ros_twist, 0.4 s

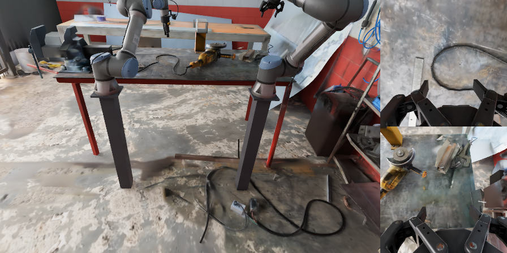R 380 -558 1300, 46 -1 -89, 0 -100 1, 88. L 769 177 1078, 2 -8 -100, -96 -28 0, 87. Camera -1255 0 1493, 82 -2 -57, -1 -100 2

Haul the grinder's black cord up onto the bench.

right_twist: {linear: {x: 0.000, y: 0.000, z: 0.000}, angular: {x: 0.00, y: 0.00, z: 0.00}}
right_gripper: {position: 0.088}
left_twist: {linear: {x: 0.002, y: 0.001, z: -0.002}, angular: {x: 0.00, y: 0.00, z: 0.00}}
left_gripper: {position: 0.087}
